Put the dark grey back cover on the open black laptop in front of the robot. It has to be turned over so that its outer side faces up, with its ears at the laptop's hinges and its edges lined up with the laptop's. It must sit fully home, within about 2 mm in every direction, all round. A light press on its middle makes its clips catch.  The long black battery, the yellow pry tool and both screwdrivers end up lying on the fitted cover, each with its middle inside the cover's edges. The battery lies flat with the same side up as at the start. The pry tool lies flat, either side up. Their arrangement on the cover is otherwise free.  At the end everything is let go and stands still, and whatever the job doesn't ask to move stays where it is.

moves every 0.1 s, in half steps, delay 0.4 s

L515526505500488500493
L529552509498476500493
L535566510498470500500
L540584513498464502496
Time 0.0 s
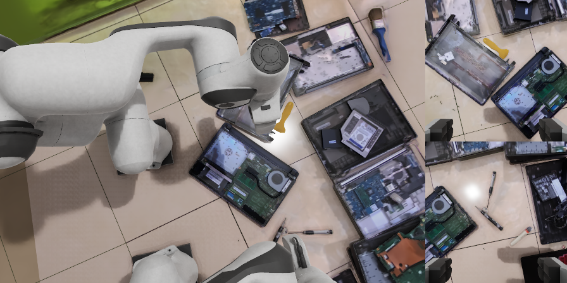C581 R554703202501600500522500402078e441619177 L532702312503600501518500402078e417619290

L544594512497460503493
L542586512497462503500
L544590512497460503496
L548592513497458503492
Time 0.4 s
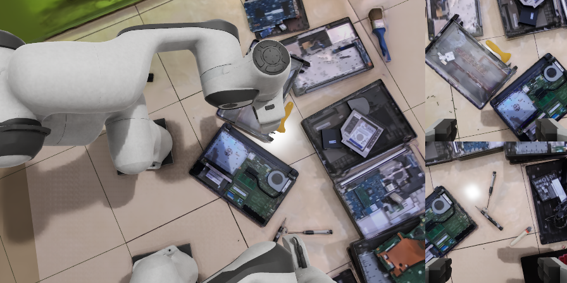C581 R554703202501600500522500402078e441619177 L536706313505600501526500403067e422617290

L546582513498462502500
L550584513498460502496
L555586512496458501491
L551580511496462501500
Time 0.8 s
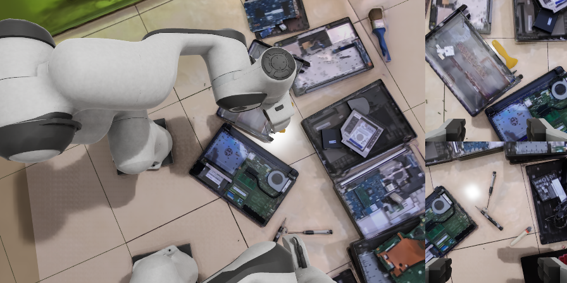C581 R554703202501600500522500402078e441619177 L541718315505600501543499410053e435613292

L553586512496460501500
L555590512496460501493
L551582511498464502493
L551588511498464502496
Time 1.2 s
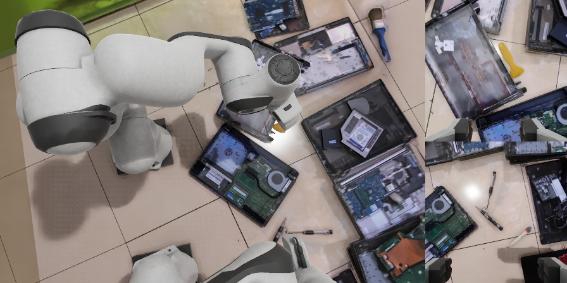C581 R554703202501600500522500402078e441619177 L547728317505600501558498419045e449612294

L552592514498464502500
L546582513498470502500
L544588514500472502500
L546594514500472502496
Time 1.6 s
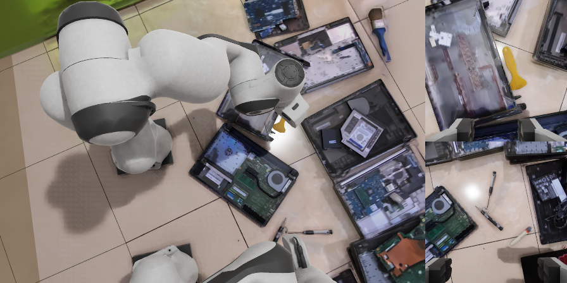C581 R554703202501600500522500402078e441619177 L553739319505600501572497430039e463613298

L538580513500476500500
L536582514500480500500
L531580515502482500500
L528574514502484500500
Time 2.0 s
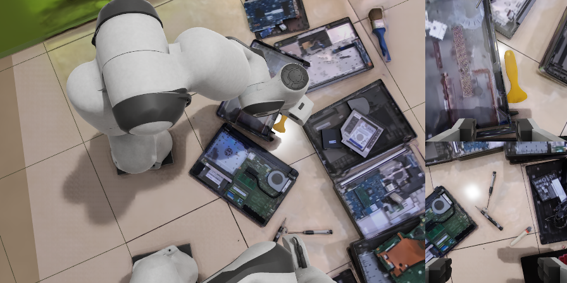C581 R554703202501600500522500402078e441619177 L558749320505600500581496442034e476617302

L523560509502488500500
L519552506502492500500
L518546504
L514542503
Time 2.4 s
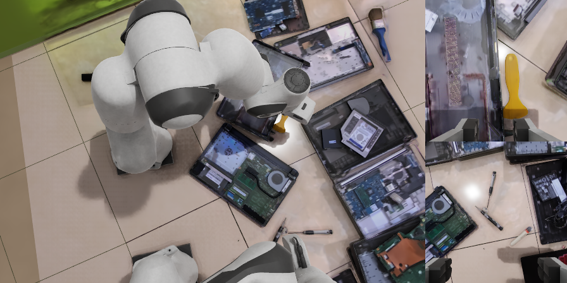C581 R554703202501600500522500402078e441619177 L562759321505600500586496450030e487622306

L512538503
L511536505
L509534504
L509532504
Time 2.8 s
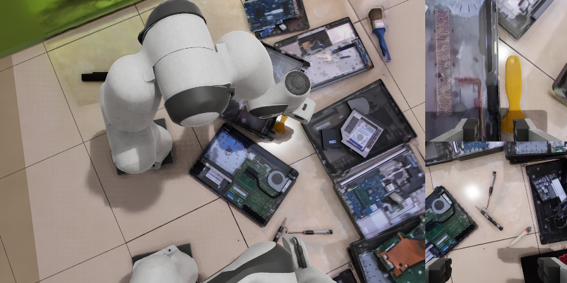C581 R554703202501600500522500402078e441619177 L564766322505600500588496452030e493626307

L509532504502496500500
L508528502
L508522502
L506518501
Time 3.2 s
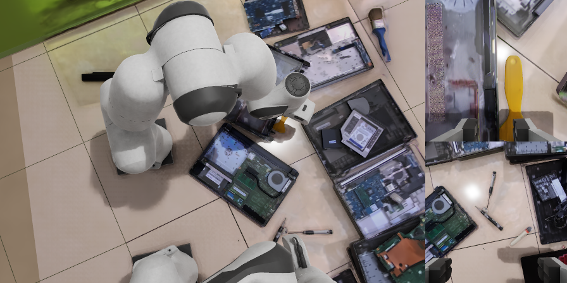C581 R554703202501600500522500402078e441619177 L565769322505600500588496453030e497628308

L505514503
L503512503
L503512503
L502510500
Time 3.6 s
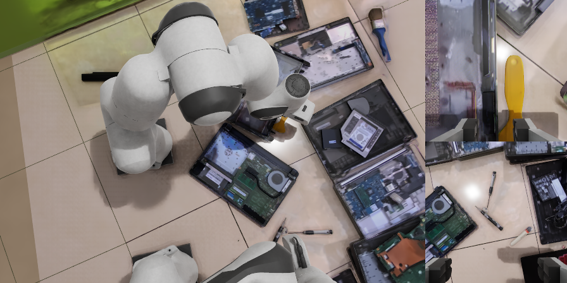C581 R554703202501600500522500402078e441619177 L566771322505600500588496453030e499629308

L502508500
L502504500
hold
hold
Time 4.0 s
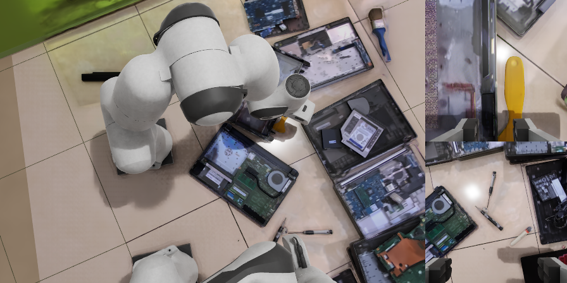C581 R554703202501600500522500402078e441619177 L566772323505600501589496454030e499630308

hold
hold
hold
L498520500
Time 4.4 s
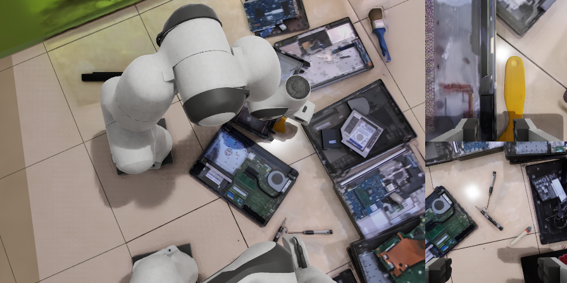C581 R554703202501600500522500402078e441619177 L566773323505600501589496454030e500631308

L498542500
L498546500
L498544500
L502528500
L504514501
L506504501
L504500501
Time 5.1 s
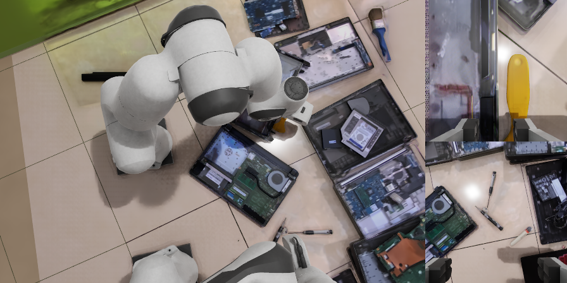C581 R554703202501600500522500402078e441619177 L566777323505600501589496454030e502633309

L504502501500500500470
L502502500500500500470
L500502500500500500485
hold
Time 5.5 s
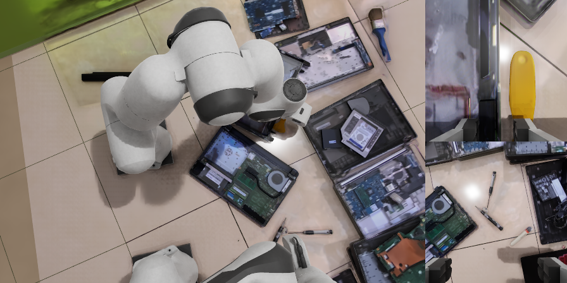C581 R554703202501600500522500402078e441619177 L566779323505600501589496454030e505635309

hold
hold
L498474498
L498446498498502500498
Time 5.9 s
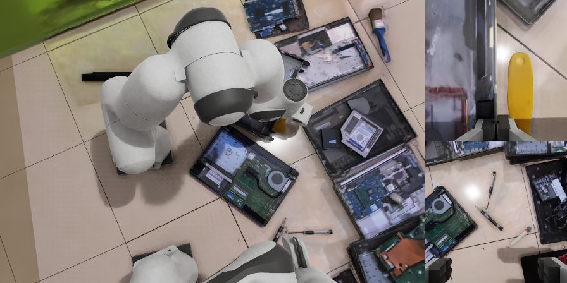C581 R554703202501600500522500402078e441619177 L566779323505600501589496454002e504634309

L496418491495504495498
L491390486492508490498
L485402486494508492498
L473398484490512490498
L466396478487516485498
L466412478489516487498
L464406478487520483498
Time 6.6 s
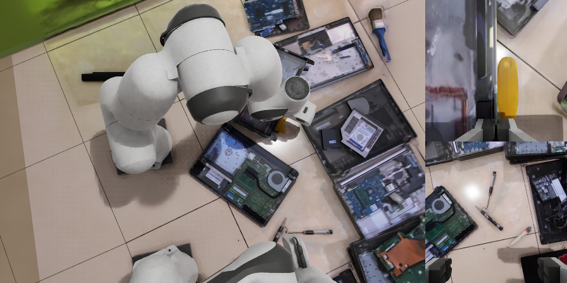C581 R554703202501600500522500402078e441619177 L569773322509600500588492454002e500631310

L463402473484524478498
L465410476486522478498
L461406475487524477498
L459404472485526476498
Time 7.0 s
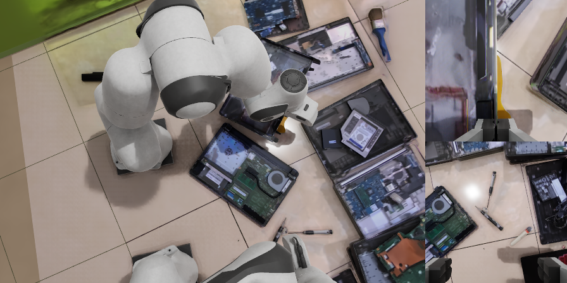C581 R554703202501600500522500402078e441619177 L568762318516598493585483450002e490624310

L463412473486526478498
L464408469487528477498
L463404465484530472498
L466420470487526477498
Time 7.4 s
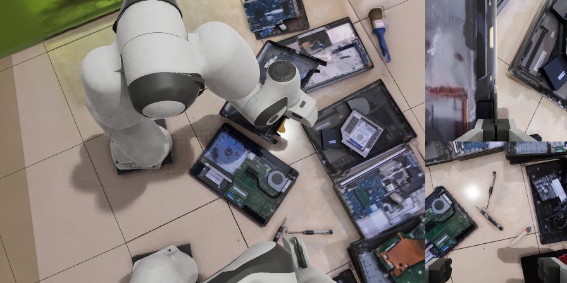C581 R554703202501600500522500402078e441619177 L567750314527595482578468446002e480619308

R508496528502500500494 L464422467485524474498
R516492557502500500494 L465424465483524474498
R518492568 L466434470483522476498
R524492583503502503496 L467434464481524473498
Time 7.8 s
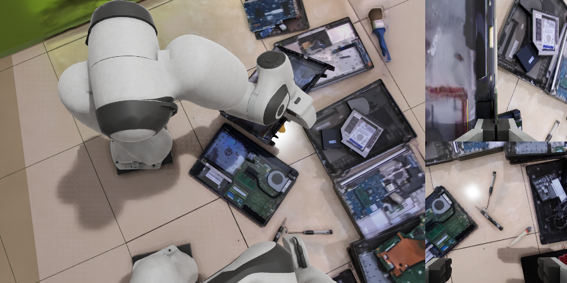C581 R554703202501600500522500402078e441619177 L564739308534589469568454443002e470615298

R528494593 L467432456480524471498
R529498580503504505500 L470440458481522473498
R532498585503502505500 L469442454479522473498
R533498589505502505500 L468442450476524472498
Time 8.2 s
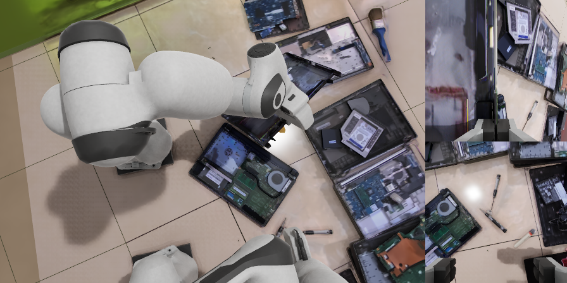C581 R555701208502600501523500403070e443618177 L562730304539581457557442442002e462613289

R531498581505504505500 L471450455479520473498
R532498587505504505493 L470450452478522472498
R533498591505504505493 L469452446474522471498
R531498583503502505500 L472456451475520474498
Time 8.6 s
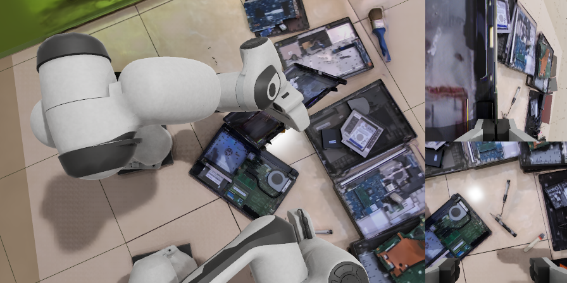C581 R558700219502600502523501403063e449616178 L559723298541572443545430444002e456613285

R529500589503502505500 L473458449473520473498
R530500595505504505495 L472456444471520473498
R526502584505504505495 L476460452475518476498
R527504590505504505491 L475462447471518475498
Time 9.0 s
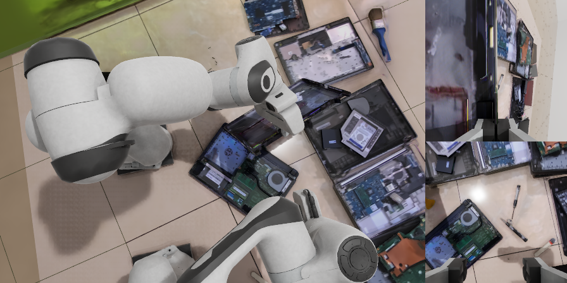C581 R561698231501600503522503403053e455614181 L556718292540560431534420450002e453613283

R526506596505504505500 L474464443469520475498
R522508585505502505500 L477468450471518475498
R519512588505502505496 L477472448468518476498
R518514586505502505500 L480472450468516476498
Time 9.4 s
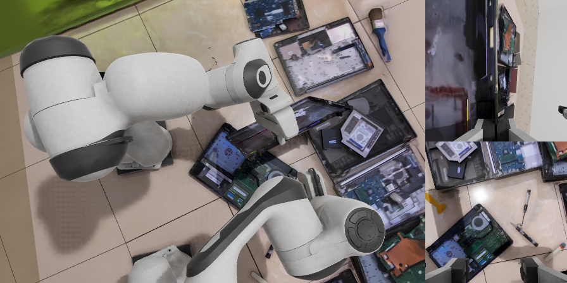C581 R564697242501600504522504403047e463613184 L552714285536548420524412459002e452613284

R516514584505504505500 L482474451468516478498
R515512563503504505500 L489478465476510480498
R512512556503504505496 L491478469477508483498
R510514547 L494478474479506483498
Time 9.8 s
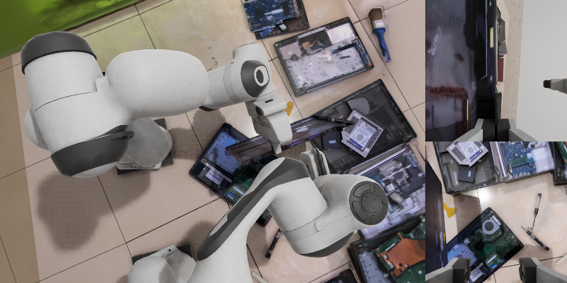C581 R566697253500600506522505403041e469612187 L549711278530534411516406469002e453612286

R508514545 L494476474479506483498
R507514543 L495476476481506483498
R506512538503502503500 L497476479483504484498
R507510534 L498476481485504484498
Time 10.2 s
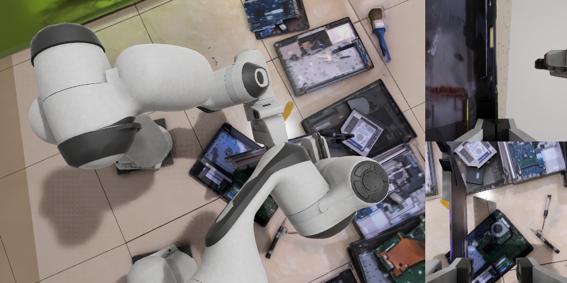C581 R567698262499600506521506403035e475612190 L546710273525524406511403478002e455612289

R507510532 L500476482485504484498
R506510530 L500476482485504484498
R506510530 L502476484485502484498
R504510526 L503476486487500485498
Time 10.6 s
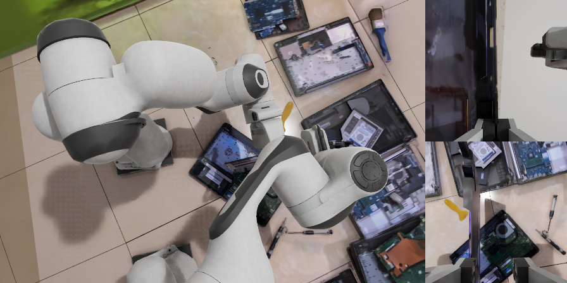C581 R567699266499600507521507403032e477612192 L545709270521518404509402484002e457612291

R506508520 L506478491489500485498
R505508513 L506478493491498486498
R506506512 L505478495491498486498
R506506512 L505478495493498486498
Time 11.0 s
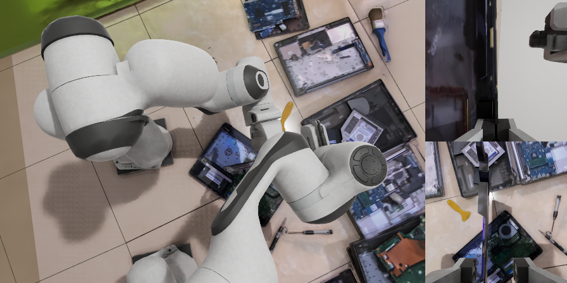C581 R567700269499600508521508403032e479613192 L544709268519514403508401487002e458612292

R506506512 L505482495494498488498
R504506509 L503488497498500491498
R503506507 L500494498
R502504502
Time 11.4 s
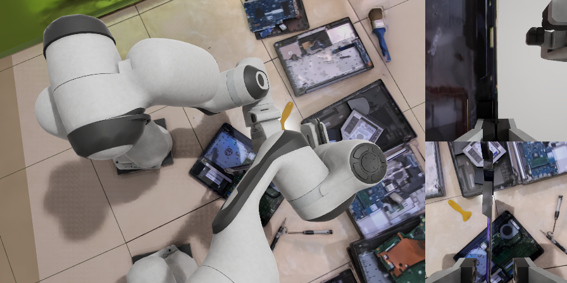C581 R567700270498600508521508403032e480613193 L544708267519511403506401490002e459612292

hold
hold
hold
hold
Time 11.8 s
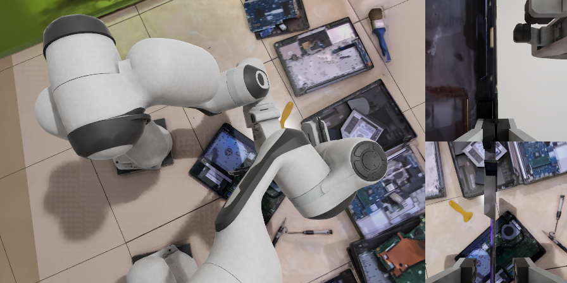C581 R567701271498600508520509402032e481613193 L545706267520508402502400492002e459612292

R500528500
R500558502
R498564500500500498500
R497566497498500498494
R495556495498500498494
R495536495
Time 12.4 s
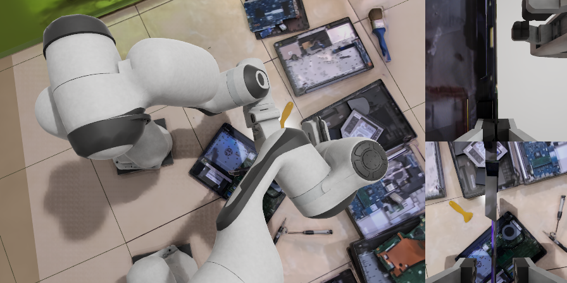C581 R568702272498600509520509402032e482613194 L545706267520508402501400492002e459612292

R495520493497500497506
R495510493
R496506491
R496506491497498497474
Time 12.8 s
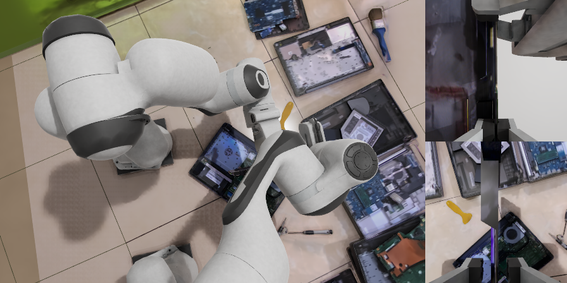C581 R568710273498600510520510402023e485614196 L545706267520508402501400492002e459612292

R496506491498498498474
R495506493498498498487
R495504493
R497502493
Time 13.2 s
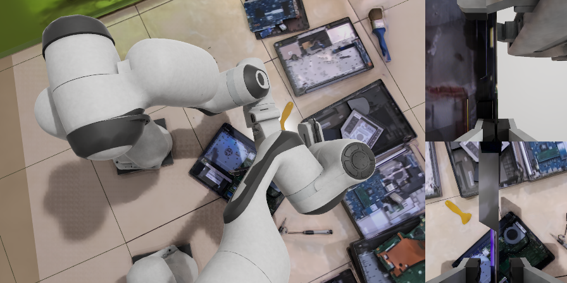C581 R568711273498600509520509402019e486614196 L545706267520509402501400492002e458612292

R497502493
R497500493 L502498500500500500528
R499500496 L502498502500500500528
R499500496 L495496532500500500523
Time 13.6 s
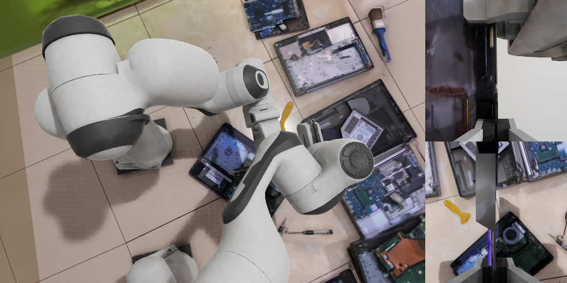C581 R568712273498600509520509402002e486614196 L544706267520509402501400492002e458612292

R502494500 L488494561
R503488503 L487496565
R503488503 L482500580501496504500
R503490503 L479504585501494504500
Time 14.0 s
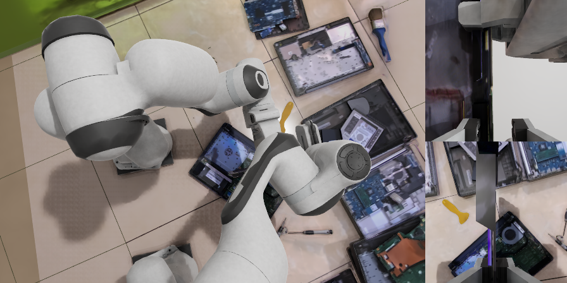C581 R567713272499600508521508402002e486614196 L544706267520509402501400491030e458612292

R503492503 L480506571501496504500
R503496503 L475510576505490507500
L470514579508484508500
L473514566508486508500
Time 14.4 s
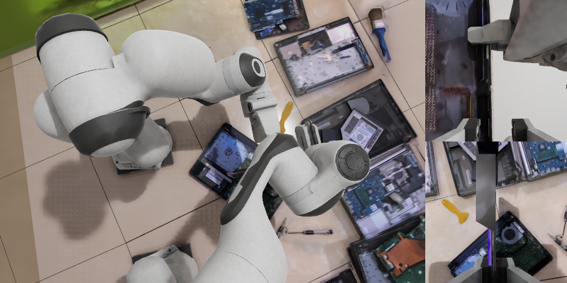C581 R567713272499600508521508402002e485614196 L543705276522509403501400491028e457612293

R482500508487508501498 L466522570512478511500
R462500512476516499498 L459532573515472514500
R460500515474516498498 L462534561516474512500
R452502522470520497498 L458536568515470514506
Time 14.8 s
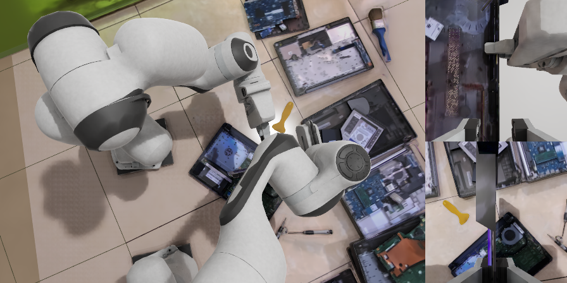C581 R567712272500600509521508402002e485614195 L541705287528512405503401489028e456612294

R450504522468522497498 L455538572517466516506
R462506516472520498498 L459534563515470516500
R465510521470520497498 L456536568516468518500
R467516521467524499498 L455538574516466520500
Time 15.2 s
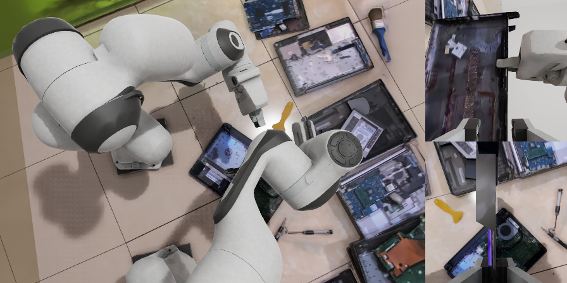C581 R563712272501600499515499401002e484614196 L537707297539517409508402484029e453612292

R475518521471520502498 L459534563514472518500
R476524525469522503498 L456534568512470519500
R478528526465522502498 L455538572514466522500
R483526523470520504498 L459534563510470519500
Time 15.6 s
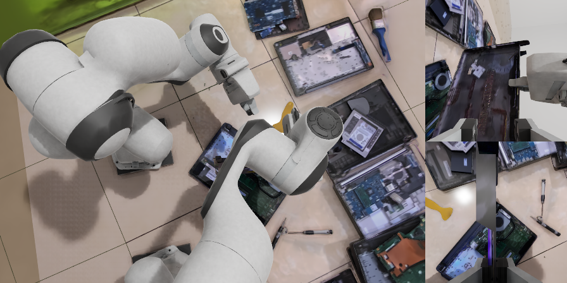C581 R556711274502599484505484401002e484614198 L533711307551526418516403480033e449612289

R482532525469520503498 L456536566510468519505
R482536525466522505498 L453538571510466521505
R487532522470520506498 L457534562510472521500
R488538524468520507498 L454536566507470522500
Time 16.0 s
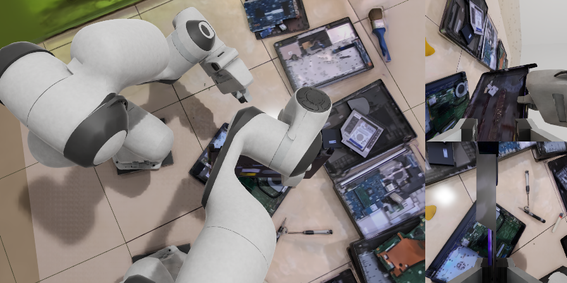C581 R552713275499595469495469405002e489616202 L529714317562534429527406478033e447613285

R489544522466522507498 L453538571507468524500
R492540519470520506498 L458534560506472520500
R494548519467520509498 L454536566505470522500
R495554515465522511498 L453538571505466524500
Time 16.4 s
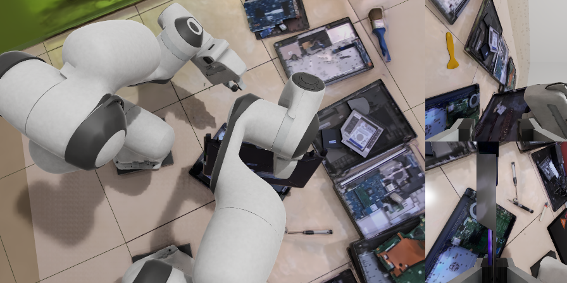C581 R549717277494589456486455412002e496619207 L525718327569542441537409478037e445613283

R499548514469518509498 L457534562503472521500
R501558513469520509498 L454536566503470523505
R500566508464522512498 L452540569501466525505
R500554508471520510498 L456538558501472521500
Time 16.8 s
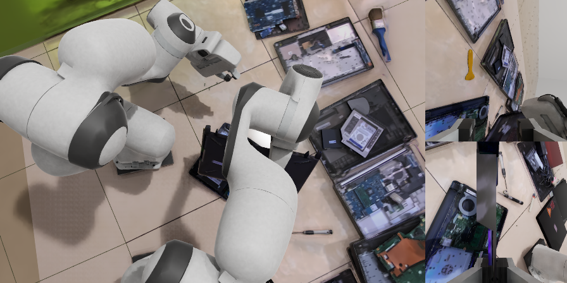C581 R547722278486581444480442421002e503624214 L521721337574550454547414482037e445613283

R501564506468522513498 L451540561499470522500
R499572504466524515498 L446546566497466524500
R497558505472520514498 L453542555498472520500
R495570503471524518498 L446542558495468521500
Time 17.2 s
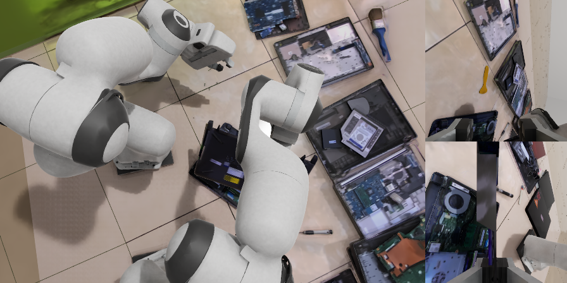C581 R546729277476571434475430433002e511632221 L516724347575557467557419488041e446613283

R496578499468526522498 L441544563495466523500
R496562501473522519498 L452538551494472519500
R497574497473522519498 L448538550494472519505
R497580495473524521498 L441540552491470521505
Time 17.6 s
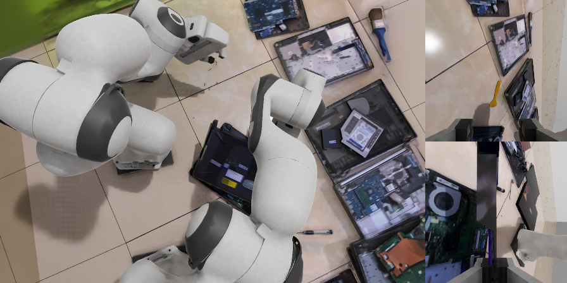C581 R547738276467560427473420446002e518642228 L509728356574564479565424497041e447613284

R497570497475522519498 L446538547494472519500
R495552503482516514498 L434542549491468521500
R494530509490512510498 L425544551489466522500
R493510515494508507498 L435540541489472520500
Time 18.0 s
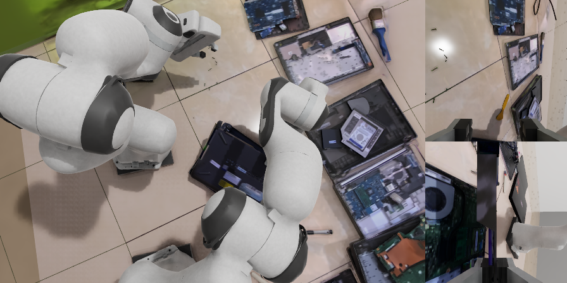C581 R547747273455547424475412460002e524653232 L503731363571570489570429509044e448612286

R490498516497506503498 L430542539487472520500
R491494514 L421544540487468522500
R489496512 L433538532487474520500
R490500508 L425540530487472520505
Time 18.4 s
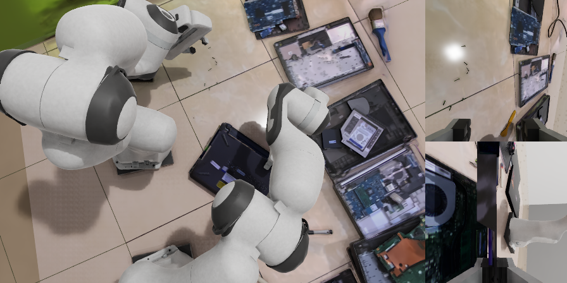C581 R548755271448538424478408469002e528663235 L494734369566575499573435523045e448612289

R493504505 L419542531485470521505
R498506502 L433538526488476518500
R500506498 L424540526486472517500
L417544524483470519500
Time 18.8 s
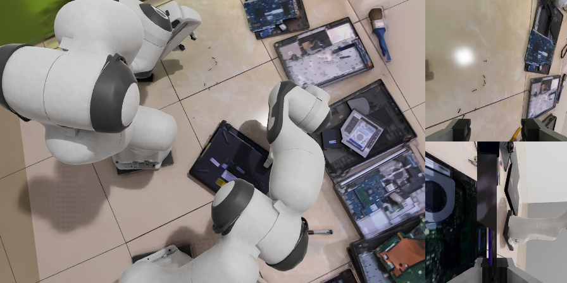C581 R548754273446538424478407470002e528663236 L485738374561579506573442536046e449612292

L430540519484476517500
L422542517482472516500
L416544518480468516500
L429538515484476515500
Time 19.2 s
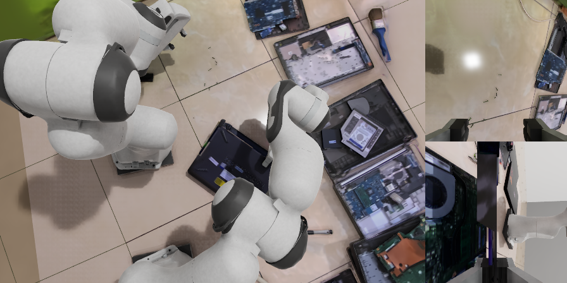C581 R547755273446536424479407471002e528665236 L476741378554583510570449550049e449612295

L421540513482474514505
L414544509480470514505
L429538506483476513500
L420542502481472512500
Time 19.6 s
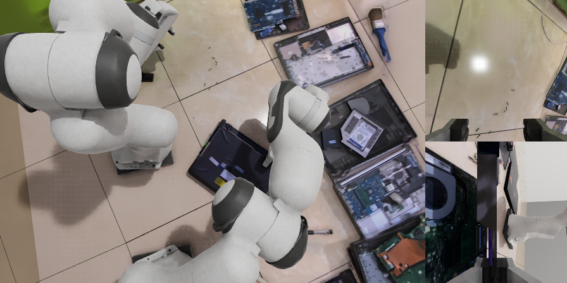C581 R547755273445536425478407471002e528665236 L466744380548587512564456563049e449612299

L414544499478468514500
L404548491474464515500
L397552485472460514500
L399554477473460512505
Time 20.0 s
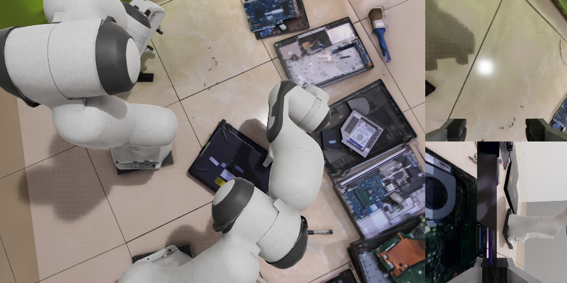C581 R547755273445536425478407471002e528665236 L456747381542590513556463574053e448612303

L400554469473460510505
L404554460472460508505
L406554452472460508500
L430542464478472507500
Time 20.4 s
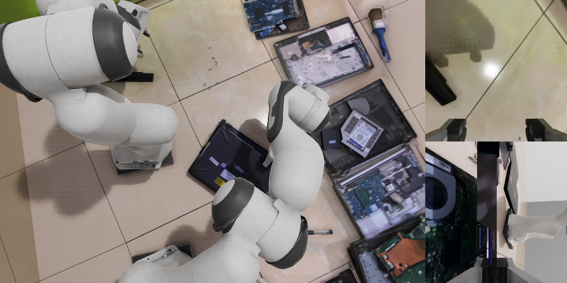C581 R547755273445536425478407471002e528665236 L444751380536593511542473587054e447613308

L433544460478476505500
L432548458478474505500
L444542465483482504500
L441548462483484504500
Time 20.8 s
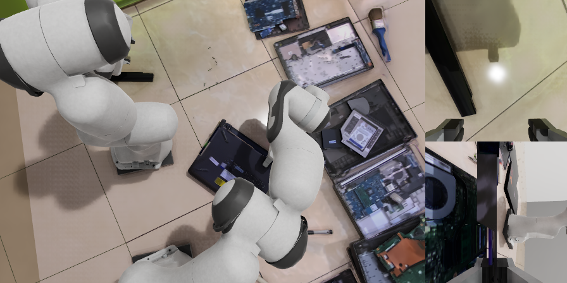C581 R547755273445537425478407471002e528665236 L432756374533594507523485596058e444614312

L442550464483486504500
L444552465485486503500
L457544474487492503500
L462542477489494504500
